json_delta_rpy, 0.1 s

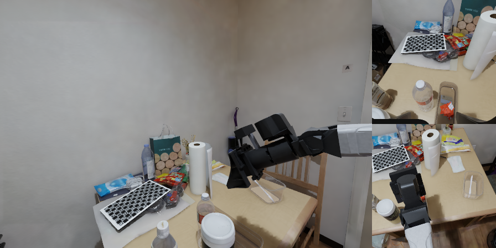R 427 65 267, 84 19 -51, 21 -98 -2, 73. Camera 164 455 525, 79 -60 -14, -61 -79 -4

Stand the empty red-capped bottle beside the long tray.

{"arm": {"position": {"x": -12.6, "y": -5.3, "z": -0.6}, "rotation": {"roll": -0.4, "pitch": 1.9, "yaw": -1.5}}}
